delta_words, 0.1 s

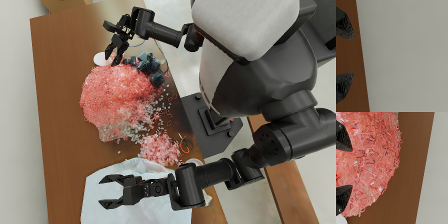R -349 790 539, -61 60 -52, -64 1 77, 56. L -257 644 -126, -96 27 -12, -12 2 99, 55. Camera 943, 0 96 28, 100 0 0

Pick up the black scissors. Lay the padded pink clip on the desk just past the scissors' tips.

R right 47 down 1 near 18 tipaway 2 tipright 2 close 29 L right 43 down 12 away 31 tipnear 3 cw 6 tipright 5 close 32
